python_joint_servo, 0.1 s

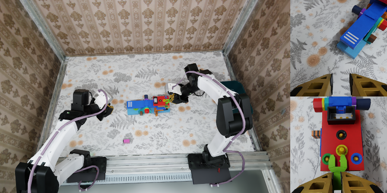R joints 9 99 70 -53 -38 -77, 305 -143 116, -2 61 -79, 100 1 -1, 9. L joints -13 58 36 -26 27 28, 261 179 150, 50 -56 -67, -74 -67 0, 21. Camera -138 -9 939, 49 1 -87, -3 -100 -2
right.servo_j([0.155, 1.725, 1.214, -0.927, -0.655, -1.343])
right.gripper.move(0.009)
left.servo_j([-0.228, 1.015, 0.636, -0.458, 0.480, 0.483])
left.gripper.move(0.021)

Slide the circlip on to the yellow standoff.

right.servo_j([0.167, 1.731, 1.215, -0.886, -0.647, -1.300])
right.gripper.move(0.000)
left.gripper.move(0.020)
